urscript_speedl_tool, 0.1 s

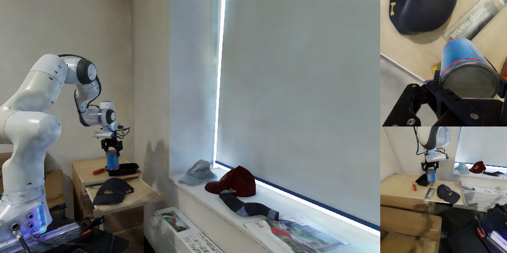R -487 362 1419, 4 99 12, -95 0 31, 75. Camera 516, 0 11 99, 100 -2 0

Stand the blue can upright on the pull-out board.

speedl(in_tool([-0.045, -0.123, 0.041, 0.01, 0.00, 0.15]), a=5)
rq_move(148)
